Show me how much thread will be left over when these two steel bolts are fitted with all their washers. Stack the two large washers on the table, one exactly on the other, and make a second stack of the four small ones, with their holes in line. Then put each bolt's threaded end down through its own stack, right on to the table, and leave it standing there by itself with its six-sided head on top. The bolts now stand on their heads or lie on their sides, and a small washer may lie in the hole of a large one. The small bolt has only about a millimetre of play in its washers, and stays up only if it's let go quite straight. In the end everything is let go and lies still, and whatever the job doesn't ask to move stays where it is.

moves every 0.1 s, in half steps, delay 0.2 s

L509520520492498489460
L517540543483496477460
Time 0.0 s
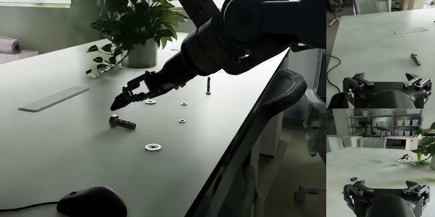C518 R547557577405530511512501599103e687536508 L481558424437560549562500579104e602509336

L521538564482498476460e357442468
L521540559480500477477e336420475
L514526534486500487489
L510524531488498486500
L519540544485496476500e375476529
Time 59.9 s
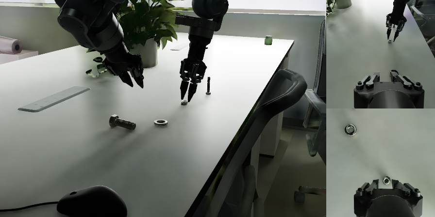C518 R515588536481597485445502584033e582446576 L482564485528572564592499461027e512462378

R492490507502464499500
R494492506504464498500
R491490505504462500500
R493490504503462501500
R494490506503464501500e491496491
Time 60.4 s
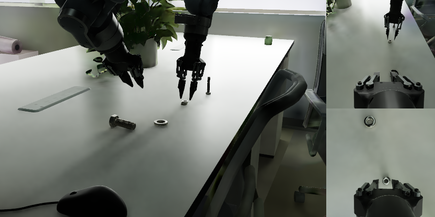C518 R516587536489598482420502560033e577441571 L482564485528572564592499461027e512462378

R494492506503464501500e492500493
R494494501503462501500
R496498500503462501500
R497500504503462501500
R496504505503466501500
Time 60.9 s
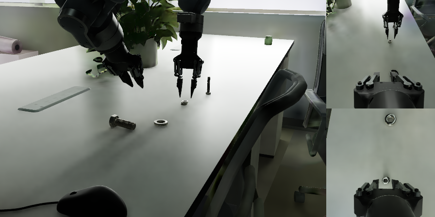C518 R516586537496598481404501528033e574441567 L482564485528572564592499461027e512462378

R496508502502470499500e491514496
R496504502502484499500e497514504
R493498499
R493496499
R495496498
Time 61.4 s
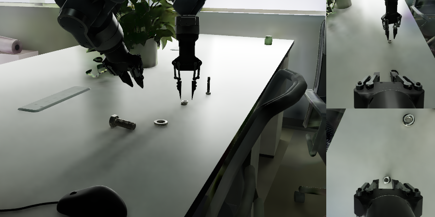C518 R517587537501598483400502505033e571442565 L482564485528572564592499461027e512462378

R495496498
R497498499
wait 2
R496504500
R491508500
R493508499
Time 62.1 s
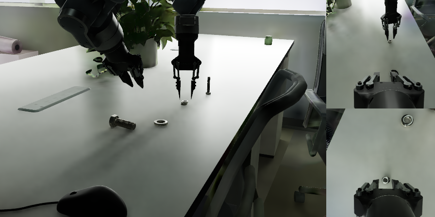C518 R516587537500598482400501505033e571442565 L482564485528572564592499461027e512462378

R498510496
R501514497
R501514497e503518510
R501510497e504516511
R501506497
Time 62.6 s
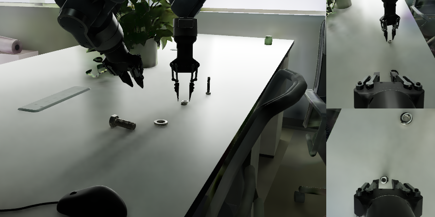C518 R515589538500598483400501505033e570444565 L482564485528572564592499461027e512462378

R502506499
R500506500
R500506500
R500506500
R499506498
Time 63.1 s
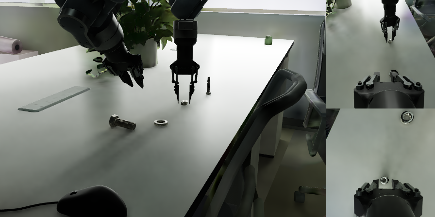C518 R515591537500598483400501505033e571446566 L482564485528572564592499461027e512462378

R501506497
R501506497
R500500500
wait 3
R500502500500500500484
R500502500500500500484
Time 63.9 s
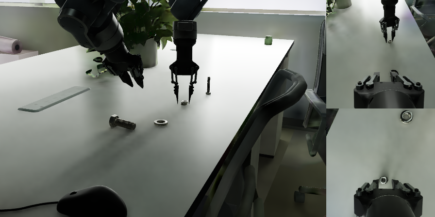C518 R514591538500598482400501506033e571447566 L482564485528572564592499461027e512462378

R500502500500500500488
hold
hold
hold
R502502499500500500514 L494506501489506504521
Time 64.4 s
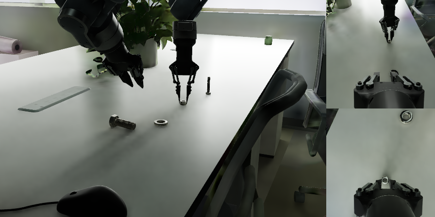C518 R514591538500598482400501505020e571447566 L482564485528572564592499461027e512462379

R502502499500500500514 L487510500476512511521
R502482499500502500511 L484506509474520514515
R500500500500500500500 L500500500500500500505
R500500500 L500500500500500500500
L502510487494504501500
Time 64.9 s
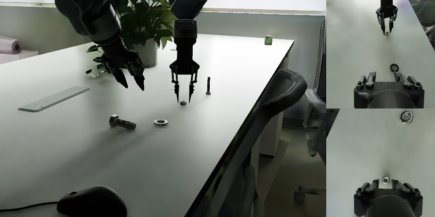C518 R514590537500598482400501506033e571446566 L480565486528580553589500454047e510459386

R500496500 L503494514497506504500
R498496501 L499496503
R498496501
hold
hold
